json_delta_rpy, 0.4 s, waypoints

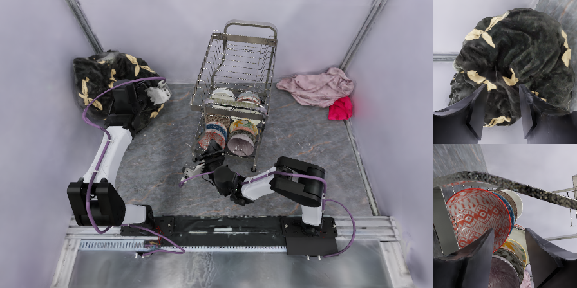R 277 64 155, 88 48 -4, 16 -21 96, 39. L 438 331 281, 92 -5 -40, -39 -39 -84, 40. Camera -168 16 955, 49 3 -87, 1 -100 -3

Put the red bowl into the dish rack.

{"right": {"position": {"x": -19.7, "y": -40.8, "z": 55.1}, "rotation": {"roll": 7.8, "pitch": -2.0, "yaw": 3.6}, "grip": 0.46}, "left": {"position": {"x": 0.0, "y": -0.1, "z": 0.1}}}
